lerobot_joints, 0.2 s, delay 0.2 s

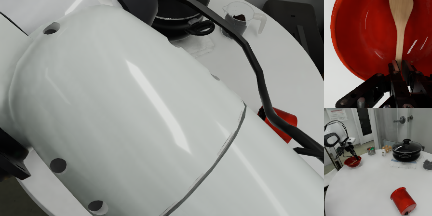R joints 52 68 -20 -98 44 173 15, 584 279 51, 27 -4 -96, 20 98 2, 9. Camera 1 197 862, 55 -18 -81, -10 -98 15
{"j1.pos": 52.2, "j2.pos": 68.2, "j3.pos": -20.4, "j4.pos": -98.1, "j5.pos": 44.1, "j6.pos": 173.0, "j7.pos": 14.9, "grip.pos": 10}

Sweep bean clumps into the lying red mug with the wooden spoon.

{"j1.pos": 52.2, "j2.pos": 67.7, "j3.pos": -20.3, "j4.pos": -98.6, "j5.pos": 44.1, "j6.pos": 173.0, "j7.pos": 14.8, "grip.pos": 0}
